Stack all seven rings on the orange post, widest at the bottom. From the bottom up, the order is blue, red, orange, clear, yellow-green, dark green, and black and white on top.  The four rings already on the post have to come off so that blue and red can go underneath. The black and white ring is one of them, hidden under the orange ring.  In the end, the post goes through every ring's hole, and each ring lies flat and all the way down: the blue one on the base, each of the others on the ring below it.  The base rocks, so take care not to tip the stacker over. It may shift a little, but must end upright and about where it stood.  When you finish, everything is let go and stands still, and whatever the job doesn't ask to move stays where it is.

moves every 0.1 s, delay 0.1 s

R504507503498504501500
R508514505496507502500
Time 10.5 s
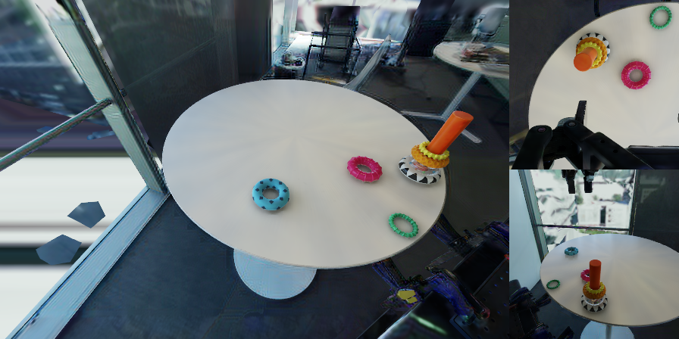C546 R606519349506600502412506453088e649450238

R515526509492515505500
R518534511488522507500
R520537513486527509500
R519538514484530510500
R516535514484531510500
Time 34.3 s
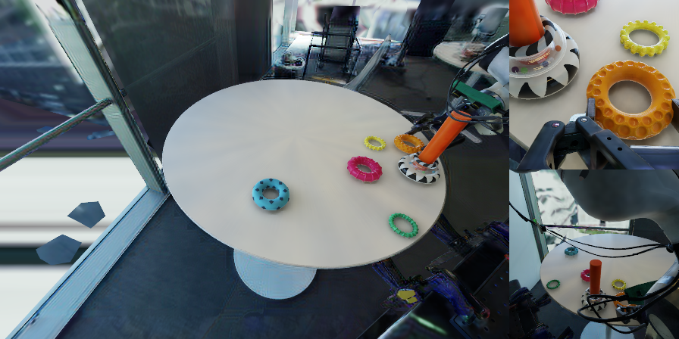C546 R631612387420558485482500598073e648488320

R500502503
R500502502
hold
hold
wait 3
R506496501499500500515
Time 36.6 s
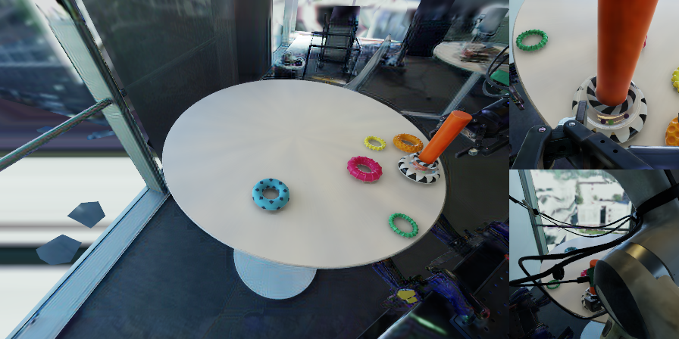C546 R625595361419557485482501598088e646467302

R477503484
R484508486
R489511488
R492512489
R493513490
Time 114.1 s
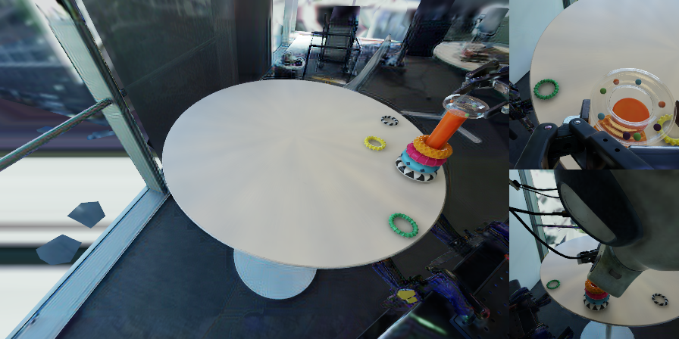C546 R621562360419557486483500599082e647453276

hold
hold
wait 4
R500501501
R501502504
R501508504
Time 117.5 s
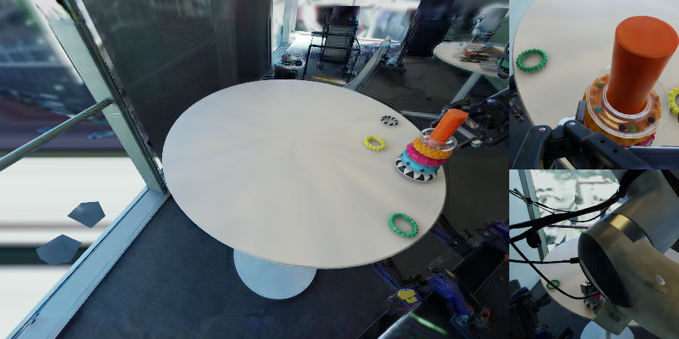C546 R626586362419558488485499599088e647462295

R533497534498486501500
R521508546497483501500
R510520553496481501500
R488531551495480501500
R472537548494479500500
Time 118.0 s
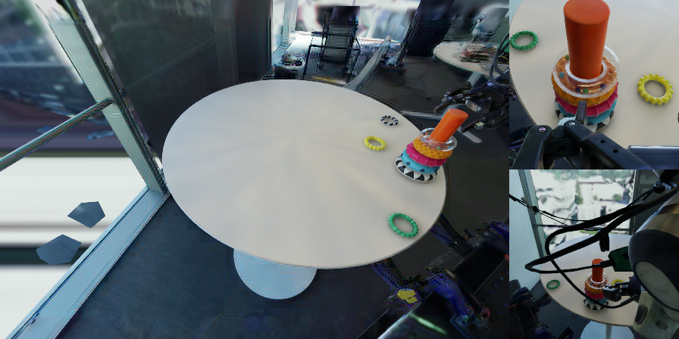C546 R631585379421559480472495596088e648470305

R457540537494481500500
R449540529494483499500
R452536518494487499500
R457531511494490499500
R470524506495493498500
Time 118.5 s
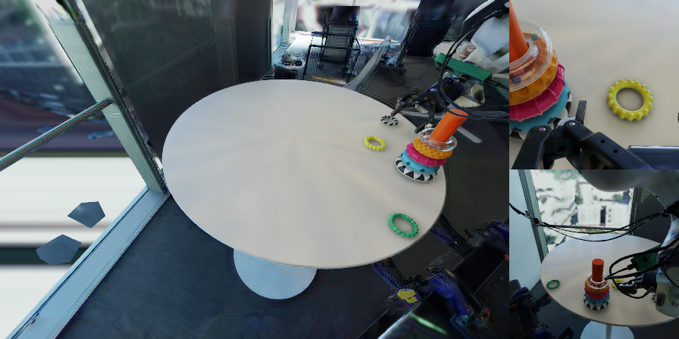C546 R612598391425557466456496590088e644486319

R479519504496496498500
R490512503496498498500
R497508502496499498500
R500505502497499498500
R501504501497499498500
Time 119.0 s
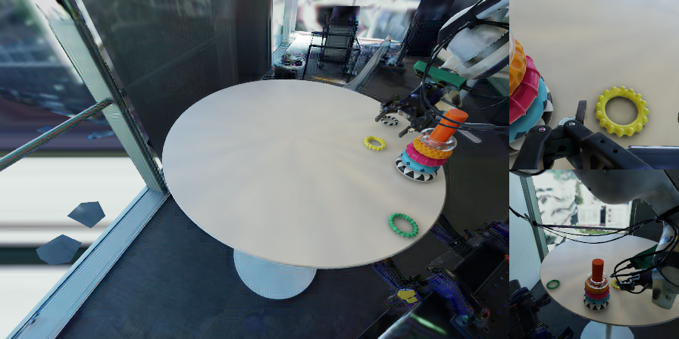C546 R607602392427557464454497589088e641491322

R501504500497499499500
R501504499497499499500
R501504498497499499500
R501503497497499499500
R501500497
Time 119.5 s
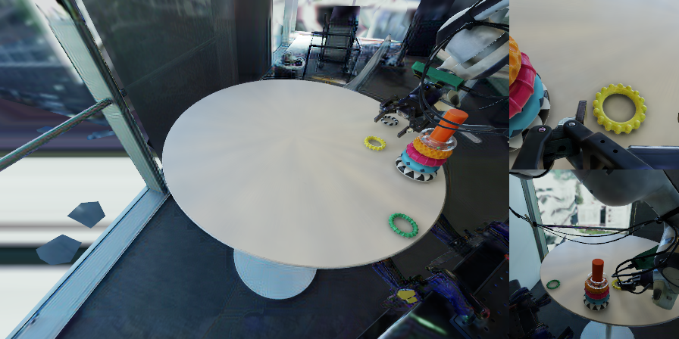C546 R607603392427558463454499589088e641492322

R501499497
R501498498
R501498498
R501499498
hold
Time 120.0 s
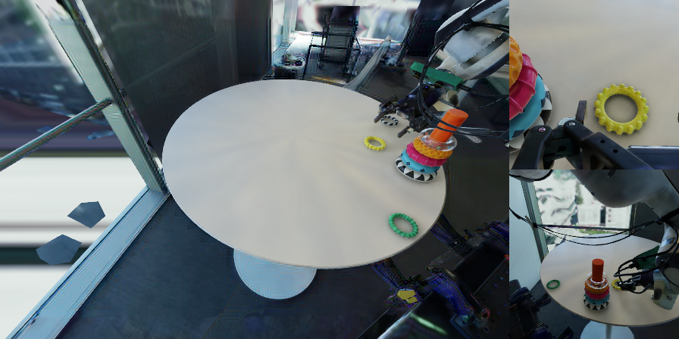C546 R607603392427557462453500588088e641493323

hold
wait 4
R496505497500500500493
R492512495500500500493
R487519492500500500494
R484525491
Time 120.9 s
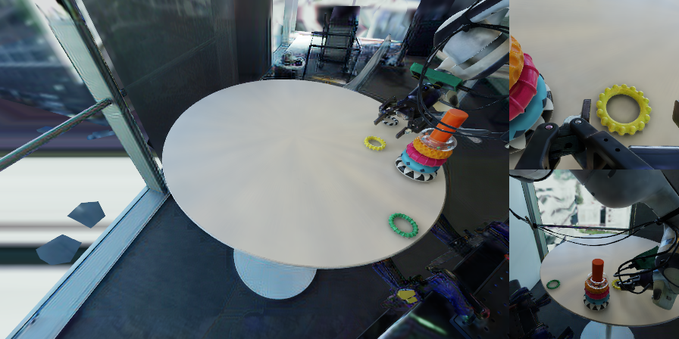C546 R606604391428557460453502588081e640493323

R485526493
R487524496
R490520498503502501500
R492516500504502501500
R494511502504502502500
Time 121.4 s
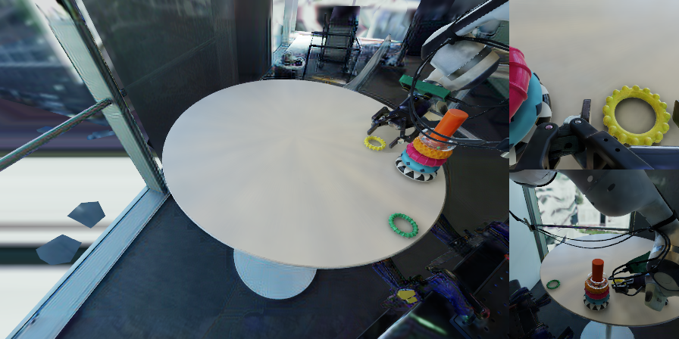C546 R602611387429557458451504587081e638496324

R495508504504503502500
R495506504504503502500
R495505505504503502500
R495505505504503502500
R495505505504503502500
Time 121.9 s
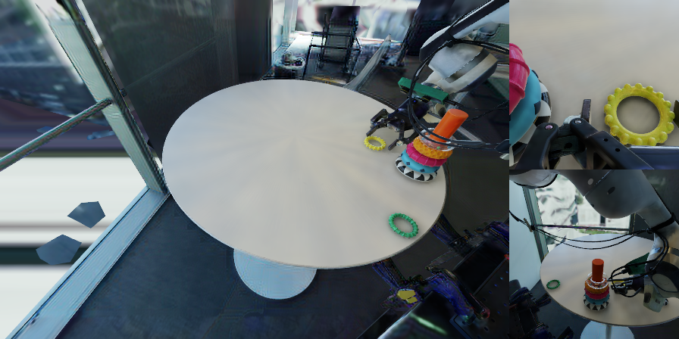C546 R602612387429557459452504587081e638496325

R496504503503502502500
R498502501
hold
R501498501
R501497501
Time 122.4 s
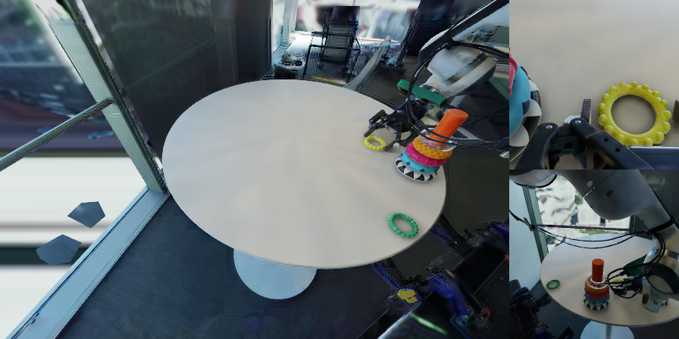C546 R601614388428557461453501588081e638496325

R501497500
R500498500
R499498500
R499498500
R500498500
hold
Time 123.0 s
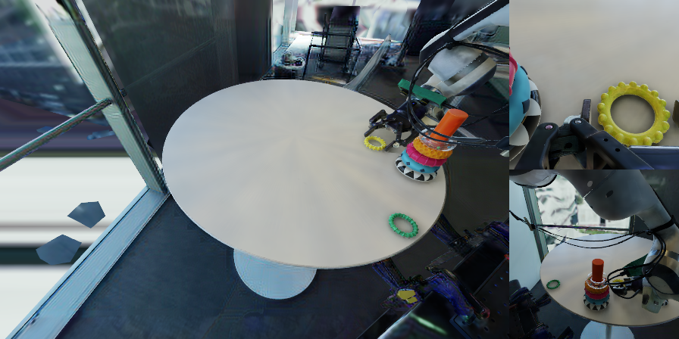C546 R601613388427557461453500588081e638496325

hold
hold
hold
hold
R501500499500500499475
R501500499500500499475
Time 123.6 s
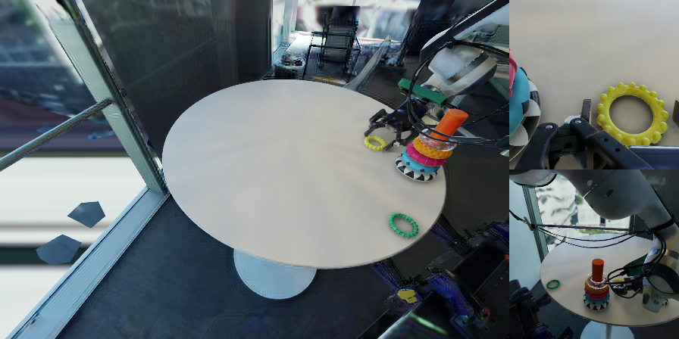C546 R601613388427557462453500588078e638496324

R501500499500500499478
R501500499500500499488
R501501499500500499488
R501501499500500499488
hold
hold
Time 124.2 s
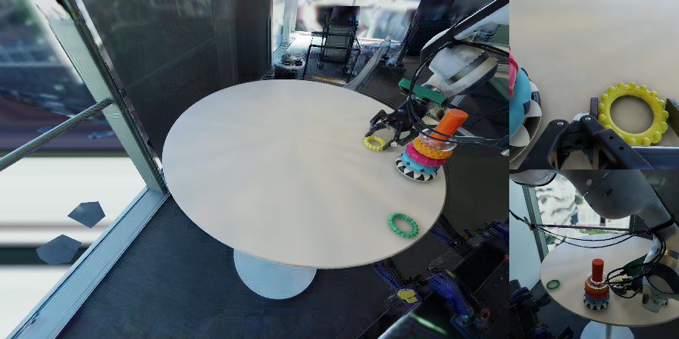C546 R601613388427557462454500589068e638495324

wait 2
R500488499
R500476499
R502451498500501500490
R505430496499503500490
R505412491498505500490
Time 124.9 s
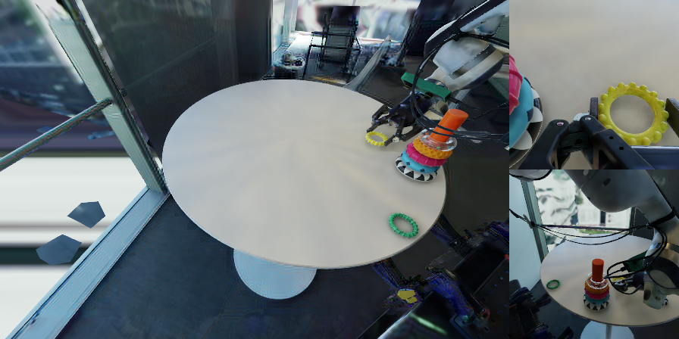C546 R601604390427558464455499589068e639488320

R505402487498507500490
R506400478498509500490
R507402470497511501490
R513416456497512501490
R519429447497512501490
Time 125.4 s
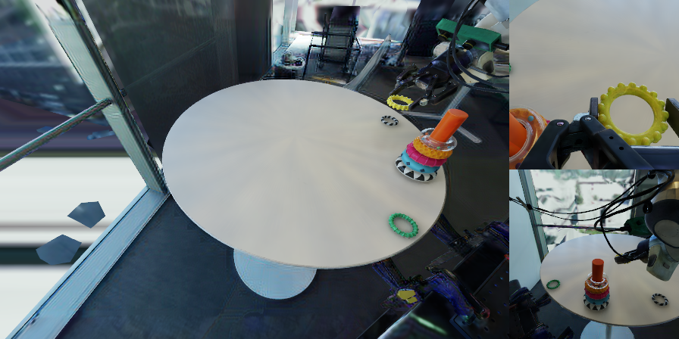C546 R605569387423559474466499594068e641469303

R527452437498512501490
R533471432498512501490
R533491438499511501490
R530504447499510500490
R520512465500506500490
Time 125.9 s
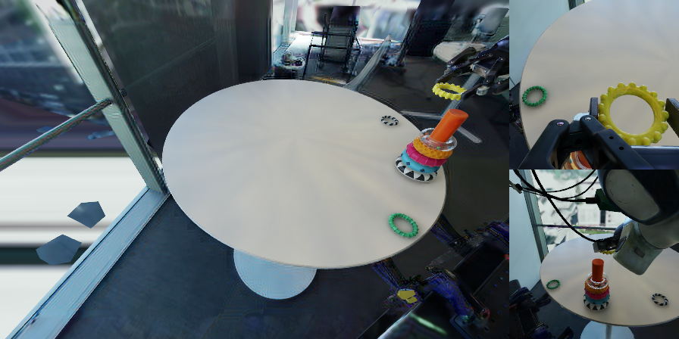C546 R617558365420557483481501598068e645455281

R511515480501503500490
R504511493
R502506500
R502501504
R502499506
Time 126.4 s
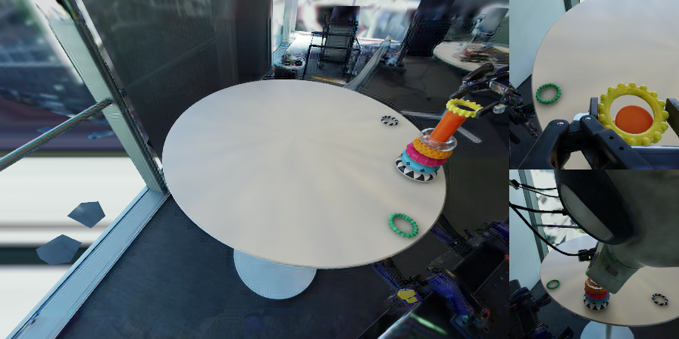C546 R619562358419557485484502599068e647453275

R502498507
R502498507
R501498506
R501498506
R501498505
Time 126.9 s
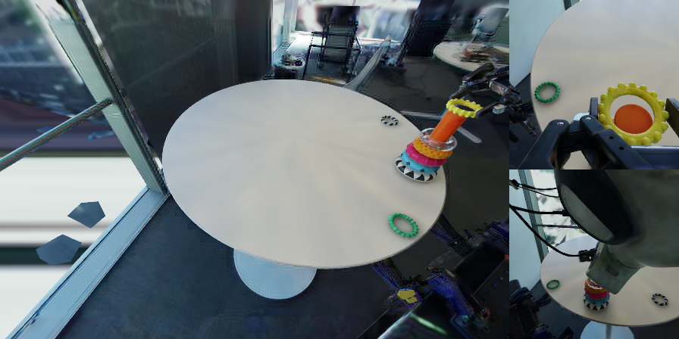C546 R619562359419557486483501599068e647453275

R501499504
R500500502
hold
hold
hold
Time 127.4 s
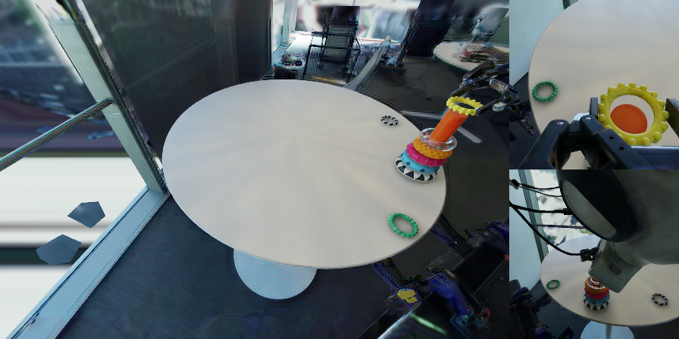C546 R619562360419558486483500599068e647453276

hold
R500503502
R500505503
R500509504
R500513503
R499516503
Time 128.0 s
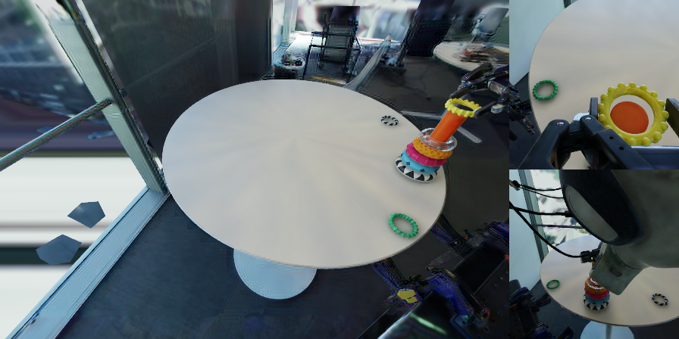C546 R620564360419557485483501598068e647454278

R499518503
R499525503
R499531502
R498536501
R498538499
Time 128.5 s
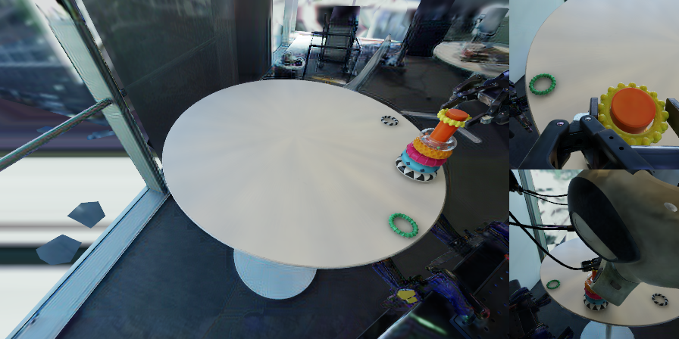C546 R619572360419557485482501598068e646456283

R498532498
R499525498
R499514499
R499506500
hold
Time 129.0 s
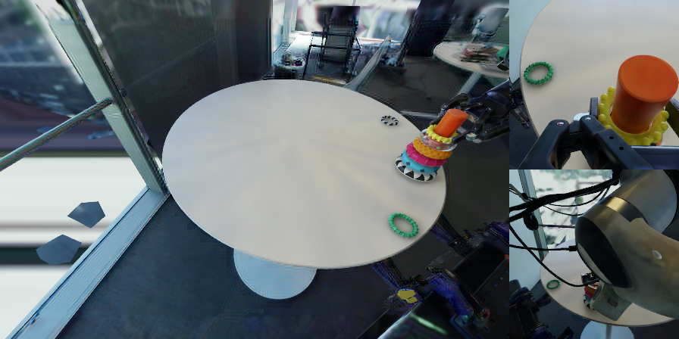C546 R619582359419557484482502598068e646458289

hold
hold
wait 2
R500500498
R500500498
R500500498
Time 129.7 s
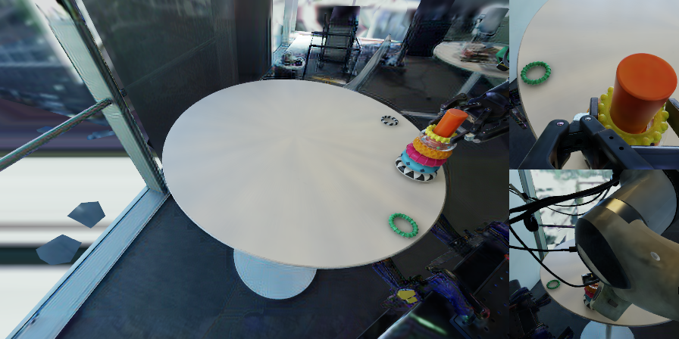C546 R619582360419557486483501599068e646458289

hold
hold
hold
hold
hold
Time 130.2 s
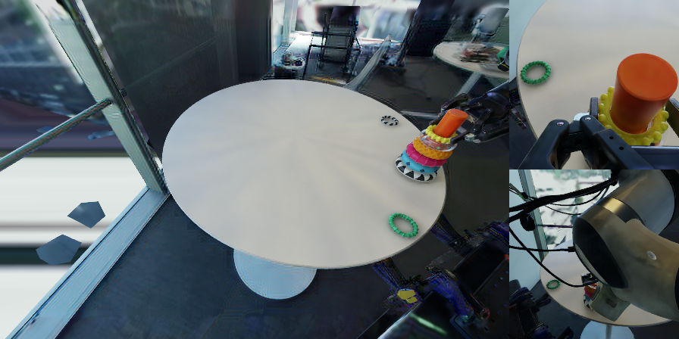C546 R619582360419557486483500599068e646458288

hold
R508496501500500500514
R515493502500500500513
R530487499500499500513
R543481496500499500505
R545479479
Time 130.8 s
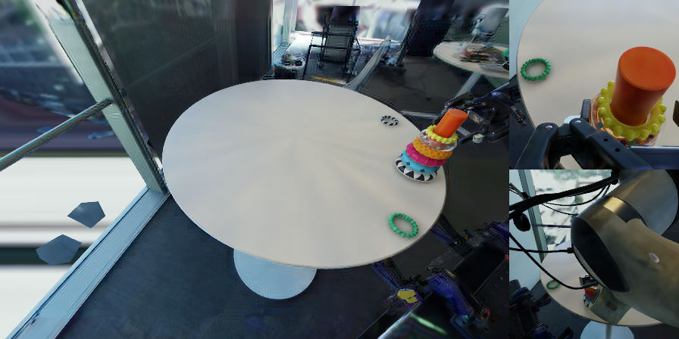C546 R624581360420558488485499599081e647457287

R542479463
R524486443498498502500
R507492428498498502500
R480502422499498502500
R463511423
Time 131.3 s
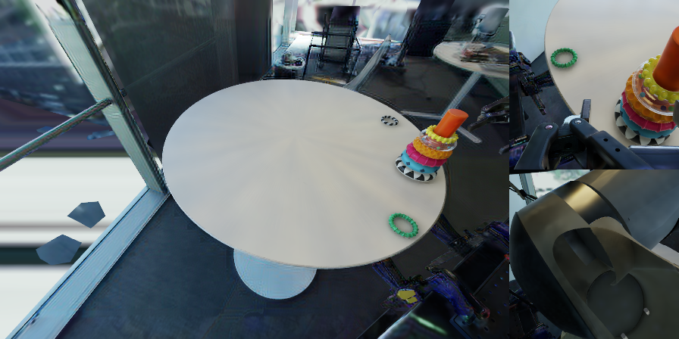C546 R633579343419557487484500599081e650454278

R447523432
R437531441
R431537453
R431542461
R441540470
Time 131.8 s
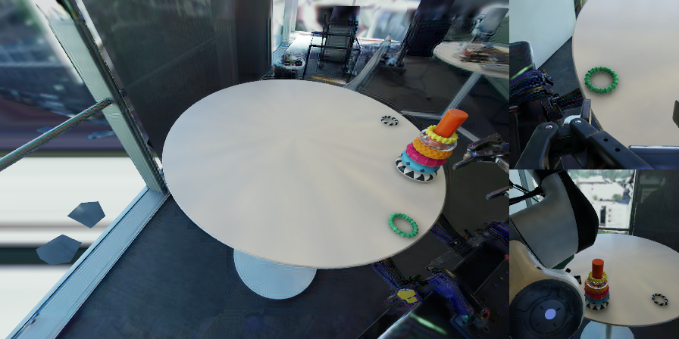C546 R610591321419557487484500599081e646451269

R450538477
R464531486
R474525492
R486517499
R493510503
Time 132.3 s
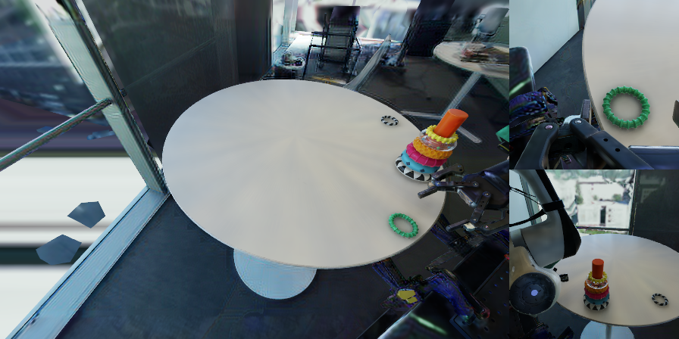C546 R595602312420558486483500599081e641453275

R497505507
R498502508
R498501509
R498501509
R498501508
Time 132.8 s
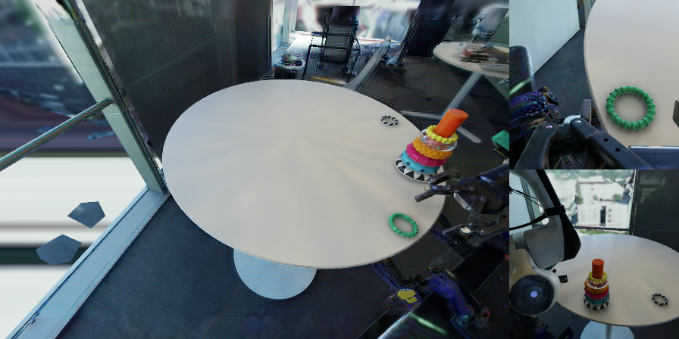C546 R595602312420558487483500599081e640453277

R498501506
R498501503
hold
hold
hold
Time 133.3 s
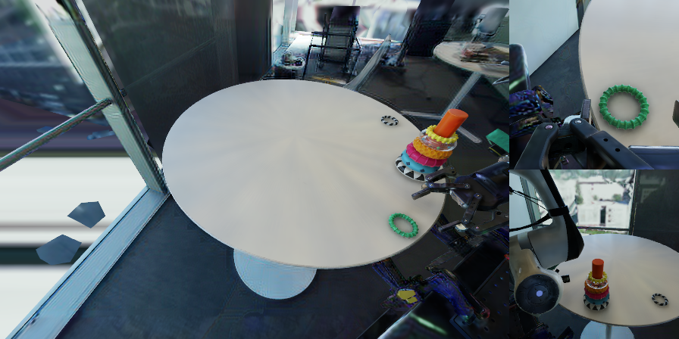C546 R595603314420558486483500599081e639454279

R500498499
R500498500
R500498500
R499498499
R499498499
hold
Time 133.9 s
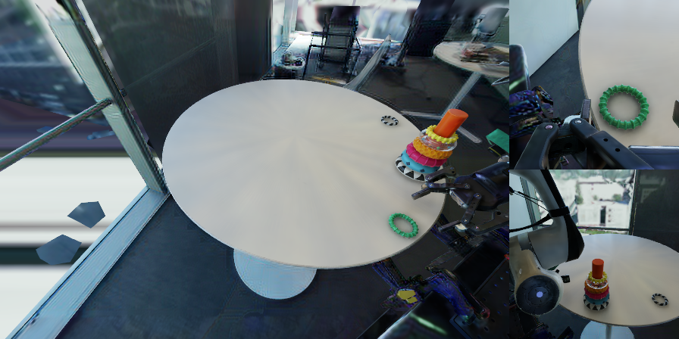C546 R595603314419558486483500599081e639454279

hold
hold
R495505499
R490511499
R485519497
R482525496
